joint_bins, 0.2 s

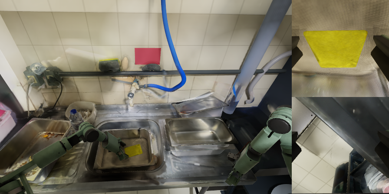R joints 115 -66 -83 -120 50 138 -7, 386 -390 199, 1 4 -100, 71 -70 -2, 75. L joints 56 90 -57 -73 -40 65 -152, 598 111 40, 17 -50 -85, 95 31 0, 73. Torso joints 678. Base. Camera 99 0 836, 80 -1 -59, 0 -100 2

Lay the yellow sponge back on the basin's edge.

128 128 128 128 128 128 128 255 130 126 126 119 129 134 127 255 128 128 128 128
